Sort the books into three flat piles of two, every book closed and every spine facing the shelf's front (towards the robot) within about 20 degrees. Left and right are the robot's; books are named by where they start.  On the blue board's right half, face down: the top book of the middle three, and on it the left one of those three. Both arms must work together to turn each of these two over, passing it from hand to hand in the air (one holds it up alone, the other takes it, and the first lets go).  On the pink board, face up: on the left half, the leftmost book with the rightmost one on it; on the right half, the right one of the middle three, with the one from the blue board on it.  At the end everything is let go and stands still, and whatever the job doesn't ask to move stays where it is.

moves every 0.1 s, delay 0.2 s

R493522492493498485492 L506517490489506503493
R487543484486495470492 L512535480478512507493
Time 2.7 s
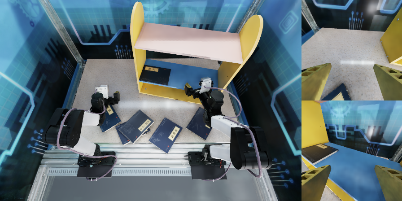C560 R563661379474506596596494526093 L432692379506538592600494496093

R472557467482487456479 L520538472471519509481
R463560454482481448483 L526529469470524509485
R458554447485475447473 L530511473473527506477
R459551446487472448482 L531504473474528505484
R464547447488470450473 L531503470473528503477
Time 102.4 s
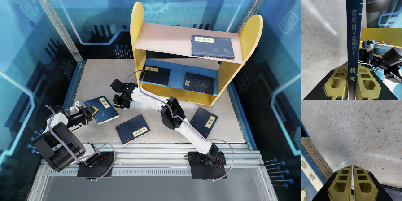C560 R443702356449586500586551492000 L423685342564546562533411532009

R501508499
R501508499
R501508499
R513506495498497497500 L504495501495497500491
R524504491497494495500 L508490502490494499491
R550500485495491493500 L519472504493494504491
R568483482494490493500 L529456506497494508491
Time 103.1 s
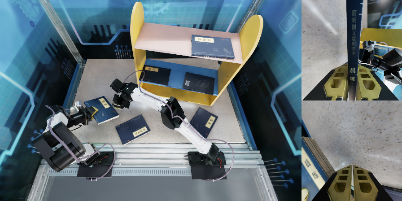C560 R445705355451587498587549493000 L423685342563549561532413537009

R580462481496491497500 L537439507505495511491
R582452483498491501500 L538431509510493512491
R590461478498492501500 L536428511514492510491
R593475475498493501500 L532427514518490508491
R598486470497494500500 L528426516520488504491
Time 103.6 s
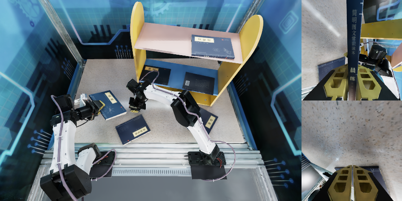C560 R477702349460591486592539495000 L442663341558553562546416529009

R598489468498495500500 L526424518523486501491
R597488466499496502500 L525420518525484496491
R596489464500497502500 L524415517527483492491
R597492461500500503500 L525409516528481487491
R597496457500502502500 L526401516529479482491
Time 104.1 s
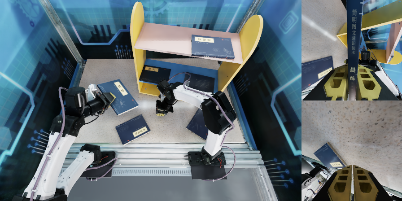C560 R518700340462591484592538493000 L460642340557545569550415515009

R593500452500505500500 L533395516527477475491
R587502450500506499500 L537391518524475468491
R576504451500507498500 L545398524518472464491
R569507453500508497500 L548402529514470460491
R560509454500508496500 L545418538510468463491
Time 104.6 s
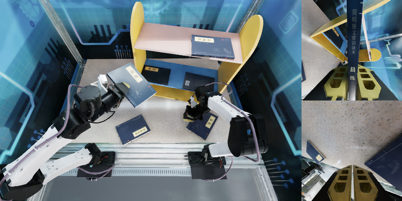C560 R556699331458591498589541479000 L483616340557521580536407500009

R555510456500509495500 L541434544507467466491
R548510458501509495500 L528448550506466472491
R544510459501510496500 L520457555506466476491
R536510460500511497500 L512469554506469481491
R530510461499512498500 L507477552505473485491
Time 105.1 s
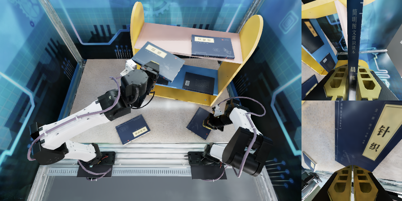C560 R583702323465592517583539461000 L509602358534509594516401504009

R516508466497511500500 L498479543506479485491
R507506471496511502500 L494476533507485485491
R496503479496506502500 L492484523508491485491
R489503484496502503500 L493490520509494484491
R486502486496499503500 L492503520508495487491
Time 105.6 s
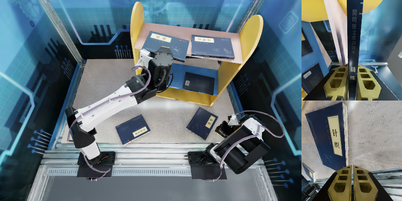C560 R596705315472593525574538445000 L515601375517506598510401505009

R486502487496499503500 L494518521505495491491
R486502487496499503500 L497520515503496494491
R486502487496499503500 L499514509503497494491
R487502488496499503500 L500510503503498494491
R490501490496500503500 L499512502502498496491
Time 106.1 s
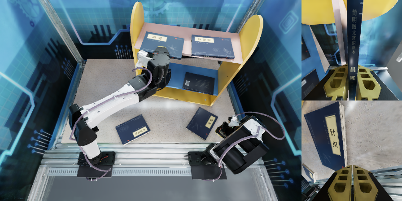C560 R595705314472593525575537445000 L513607381512504599506400503009

R493500493497500503500 L499511502502498497491
R496500496 L498509501
R498500498 L498508501
L497507501
L497507501
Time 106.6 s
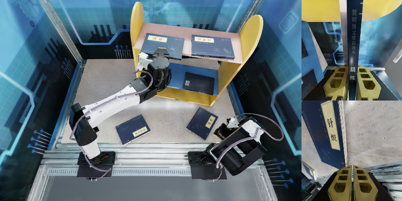C560 R593705311469593522574537444000 L513609382512501599502400501009

L497507501
L497506500
L497505500
L497504500499498502491
L498504500499499503491
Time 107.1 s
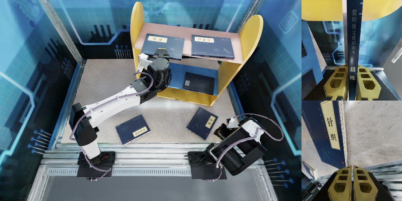C560 R593705311469593522574538444000 L513609382512500599500400500009

L497504500499499503491
L497504500499499503491
L498504500498499502491
L498504500498499502491
L498504500498499502491
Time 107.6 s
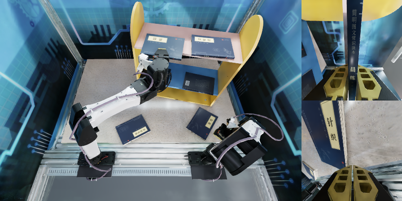C560 R593705311469593522574538444000 L513609382512500599500400500009

L498503500
L498503500
L498503500
L498503500
L498502500
L498502500
L499502500
L499502501
L500502501
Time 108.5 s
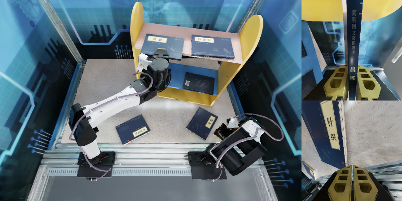C560 R593705311469593522574538444000 L513609382512500599500400500009

L500503501
L500503501
L500503501
L500503501500499501537
L500502501500499501537
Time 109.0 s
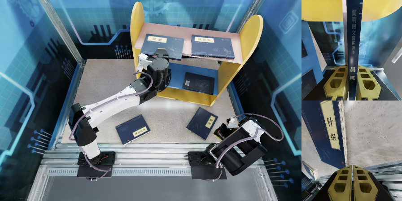C560 R593705311469593522574538444000 L513609382512501599500400500009

L501499501501500499526
L505488501504502494500
L506486500505503492500
L506487501505503492500
L506487501505503492500
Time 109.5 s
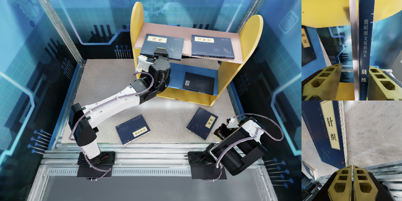C560 R593705311469593522574538444000 L511614382508506599509401506045

L505487501505502493500
L505489500504502494500
L505491500503502495500
L504493499503502496500
L503495499502502497500
L502497499
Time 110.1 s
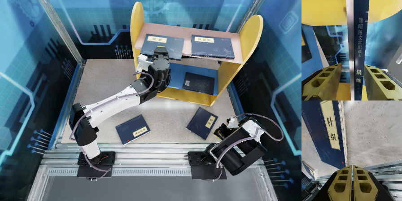C560 R593705311469593522574538444000 L512611382509502600504400502045

hold
hold
L500502499
L500502499
hold
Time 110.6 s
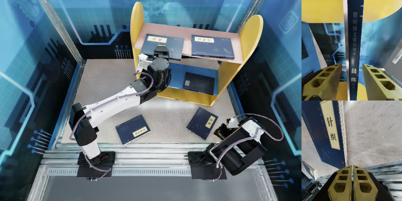C560 R593705311469593522574538444000 L512610382510501599502400501045

hold
hold
L494499489500498500500
L489498478500496500500
L485495469500496500500
L481485461501496498500
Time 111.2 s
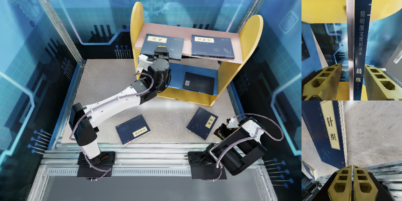C560 R593705311469593522574538444000 L513614382510503599504400502045

L483484458501498498500
L485485460501499498500
L487487474496498500500
L489489486491496501500
L489491496487495502500
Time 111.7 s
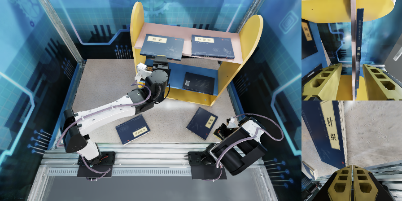C560 R593705311469593522574538444000 L512612367514503599504400502045

L491492498485495502500
L493504500487496504460
L495516500490496506460
L495518500493497506476
L495510500496497504500
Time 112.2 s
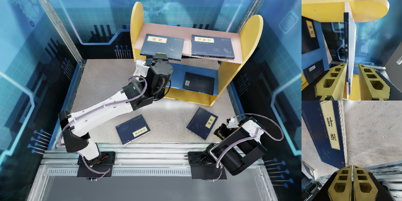C560 R593705311469593522574538444000 L511608366513515598503401514002

L495503500498497502500
L496500500
L496498500
L496497500
L496497500
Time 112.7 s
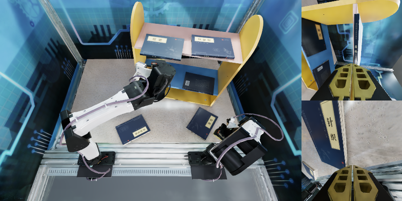C560 R593705311469593522574538444000 L511611366512519597507402518000

L497497500
L498497500
L499498500
hold
hold
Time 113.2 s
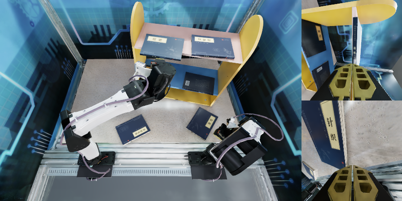C560 R593705311469593522574538444000 L510610366510518598506402518000

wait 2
L502500501
L503500501500502500500
L505500505
L506499509
L507499514
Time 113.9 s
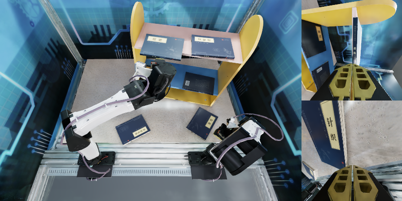C560 R593705311469593522574538444000 L510610366509518598506402518000

L506500517
L506500518500504500500
L507499517500504500500
L508498517500505500500
L509499519500504500500
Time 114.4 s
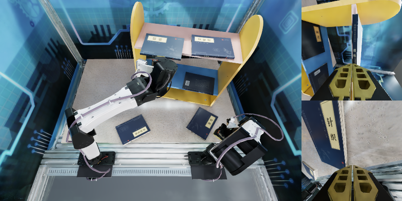C560 R593705311469593522574538444000 L511611372508519598507402518000

L509500519500504500500
L509501519500504500500
L508501518500504500500
L507500518500504500500
L506499514500503499500
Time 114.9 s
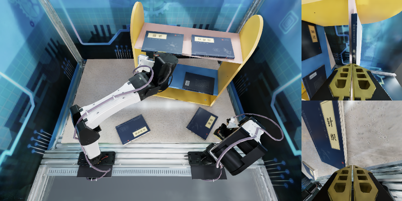C560 R593705311469593522574538444000 L512611378507519598506402518000

L504499509500503499500
L504500505500503500500
L504500503500503500500
L503500503500503500500
L503500503500503500500
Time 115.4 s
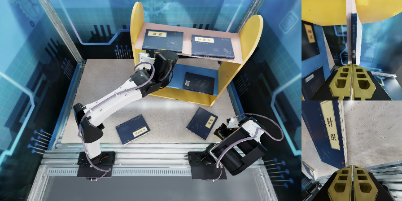C560 R593705311469593522574538444000 L513610381507518598506402518000

L503500503500503500500
L503500503
L502500502
L502500501
hold
hold
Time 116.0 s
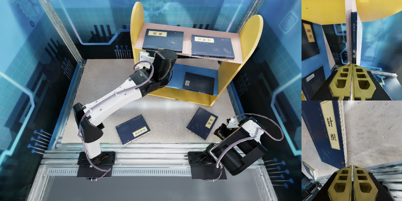C560 R593705311469593522574538444000 L513610381510519598507402518000

hold
hold
L498501491
L496501483
L494501474
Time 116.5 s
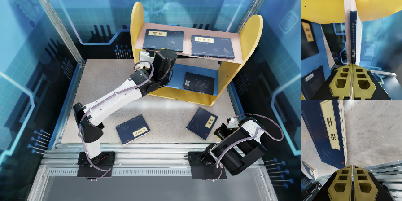C560 R593705311469593522574538444000 L514610381510518598506402518000

L489495467
L501509460493512509500
L511528457486524519500
L521552454479535528500
L528572450475542535500
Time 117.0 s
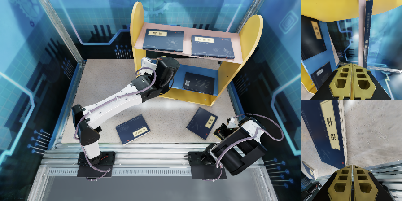C560 R593705311469593522574538444000 L517617374518525595516404523000

L531578446476545536500
L531576445477546534500
L532579445479547532500
L533583445480549531500
L533583445481551527500
